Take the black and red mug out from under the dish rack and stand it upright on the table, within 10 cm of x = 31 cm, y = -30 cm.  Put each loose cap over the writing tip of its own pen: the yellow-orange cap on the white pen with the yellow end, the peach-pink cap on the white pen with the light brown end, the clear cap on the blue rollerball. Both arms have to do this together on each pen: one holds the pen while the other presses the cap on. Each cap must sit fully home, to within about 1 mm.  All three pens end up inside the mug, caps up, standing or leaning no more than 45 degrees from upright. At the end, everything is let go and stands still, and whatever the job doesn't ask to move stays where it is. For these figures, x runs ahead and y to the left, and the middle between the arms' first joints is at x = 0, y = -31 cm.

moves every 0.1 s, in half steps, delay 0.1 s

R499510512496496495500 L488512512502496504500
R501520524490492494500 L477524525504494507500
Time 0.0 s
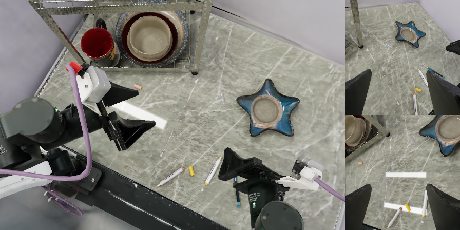C577 R543634257511543590585543469088 L485614282587520545549472418088

R500534540483488488500 L462542541505490515500
R500534551483484484500 L454554551505490520500
R497528562485480483500 L449552550508492521500
R494498552497480488500 L464538531508498516500
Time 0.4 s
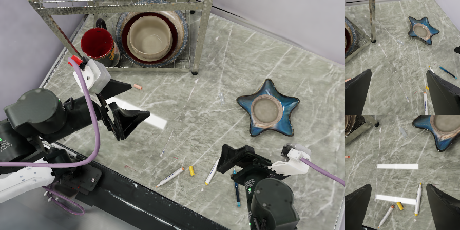C577 R543644261510555583588534467088 L480621290581526552558476422088

R495480558501480488500 L465538528508500516500
R494480565503480488500 L465540533507500519500
R496496573495478485500 L455550544506496522500
R499498561498482487500 L464542535506496517500
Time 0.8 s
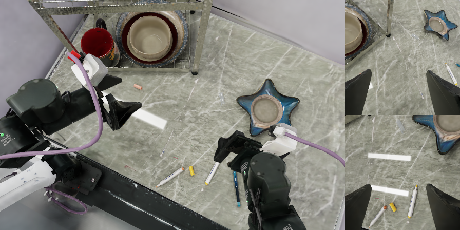C577 R543649267507562578592525471088 L473627296576531557564482425088

R499500558496480487460 L467544532505498520460
R498496563497480486460 L464546535505500520460
R498502574494478483460 L455552549504496522468
R499500563496482487480 L466546539503498519494
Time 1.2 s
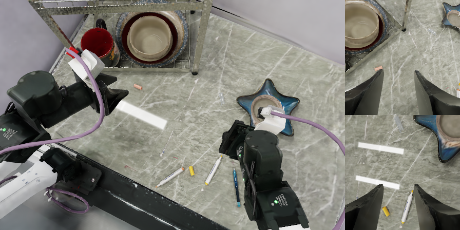C577 R543655274505569572596517477048 L466634303569537562569490429048

R502504559493482486485 L469544537503500519500
R502506559493482486495 L467540541503500519500
R502512568489478483500 L455548553503494521500
R503512552489482487500 L467534541503498516500
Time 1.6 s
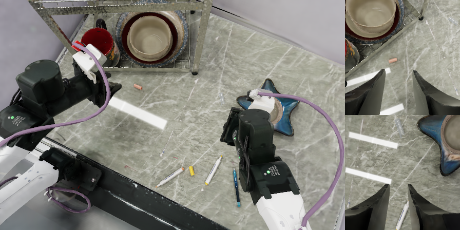C577 R542660282504574568598509484031 L459643310561546564574496432044

R506516548487482486500 L469536542503500516500
R507516550486482485500 L467532547506500517500
R505522560482480482500 L457540559505496520500
R503518547486482485500 L469530546505498515500
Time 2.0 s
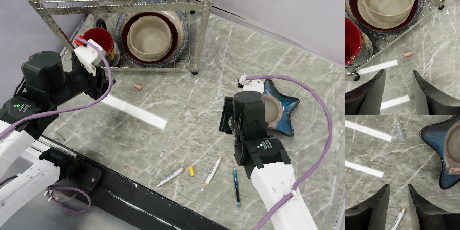C577 R542665289504579561600502491031 L452650316554554565577501436044

R505526547483480484500 L474522555503498516500
R506528548480478483500 L478514569504496518500
R505528560480478481500 L477512580503492519500
R506534557480478481500 L482492578508492516500
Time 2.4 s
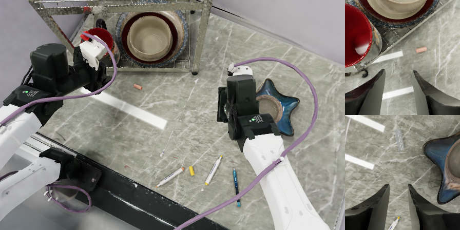C577 R542671297505584554600494499031 L448659323547562563578505438044

R507530541479480484500 L490470565512494512500
R508522534481482485500 L493462555514496506500
R507514528484484486500 L496464546513496505500
R507510523487486486500 L494472538509496505500
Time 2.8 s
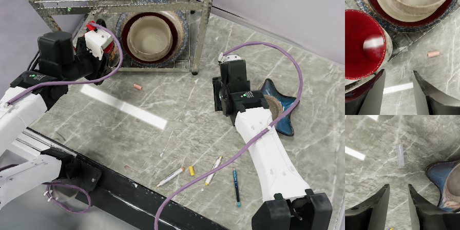C577 R542678304506589546599489509031 L447660330541565564579509439044

R507504514490490489500 L495474531509496505500
R508504512492492488500 L496474529510498502500
R508502512493494490500 L497476521510498502500
R509502518493494490500 L497476521509498500500
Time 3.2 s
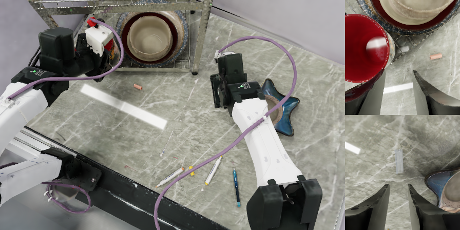C577 R542681307507591541598486513031 L447660331540565564579510440044

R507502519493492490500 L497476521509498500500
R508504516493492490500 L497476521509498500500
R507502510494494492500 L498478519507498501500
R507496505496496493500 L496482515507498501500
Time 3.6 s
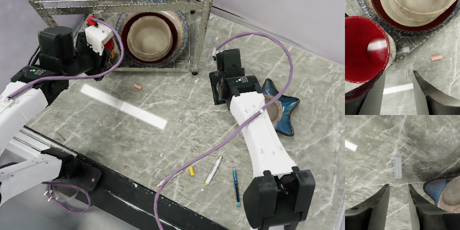C577 R543682309508592539597485516031 L447658332540565565579511440044

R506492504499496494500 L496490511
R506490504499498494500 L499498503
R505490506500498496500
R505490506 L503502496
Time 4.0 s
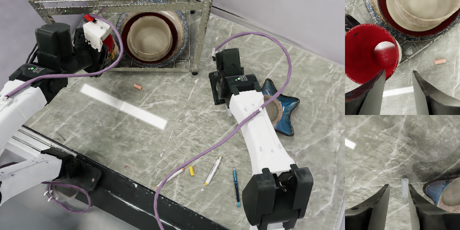C577 R543683309509592537597484517031 L446656335539563567580513441044

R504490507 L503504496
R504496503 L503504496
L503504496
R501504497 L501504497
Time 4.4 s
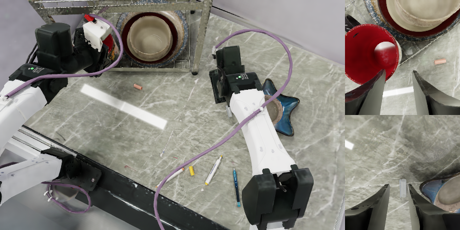C577 R544681310510592538597482518031 L446656335539563567580513441044

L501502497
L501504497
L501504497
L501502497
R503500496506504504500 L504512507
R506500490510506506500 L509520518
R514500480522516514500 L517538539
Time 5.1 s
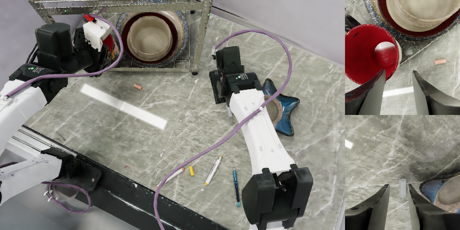C577 R544683309510592537597482518031 L446657335539563567580513441044

R517486472533522522500 L523550556
R514458493537520522500 L521534548
R515440513551524526500 L522516545505502497500
R513444518556526528500 L523504538507502496500
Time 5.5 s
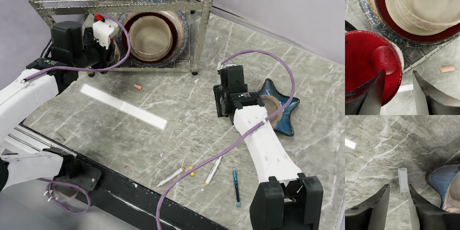C577 R547688301510591540598485511031 L447666341537566565580513441044

R512478497550526529500 L522498532507502496500
R511494499545524529500 L520494523505502497500
R503488519538518524500 L518486514505502497500
R497488526531510518500 L514480511505502497500
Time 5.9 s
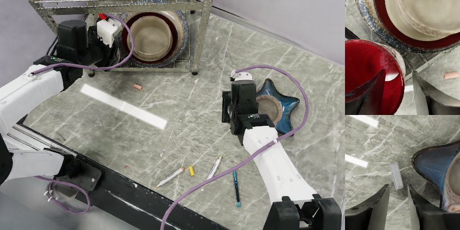C577 R550689297508585552600492498031 L449668344538566565580513441044

R493484530527506514500 L513482509505500497500
R492490524521504512500 L511486508
R495500513516504510500 L510488506
R495506509512502510500 L506492504
